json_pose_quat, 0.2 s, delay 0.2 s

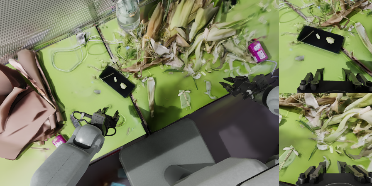R 340 -321 111, 55 17 -82, 29 -96 -1, 26. L 430 164 118, 37 -37 -85, -71 -71 0, 41. Camera 235 129 1230, 19 -9 -98, -43 -90 0
{"right": {"position": [0.340, -0.321, 0.111], "rotation": [0.048, -0.944, -0.137, -0.297], "gripper": 0.026}, "left": {"position": [0.430, 0.164, 0.118], "rotation": [0.104, 0.889, -0.369, 0.252], "gripper": 0.041}}

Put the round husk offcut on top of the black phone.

{"right": {"gripper": 0.027}, "left": {"position": [0.429, 0.165, 0.119], "rotation": [0.105, 0.889, -0.367, 0.254]}}
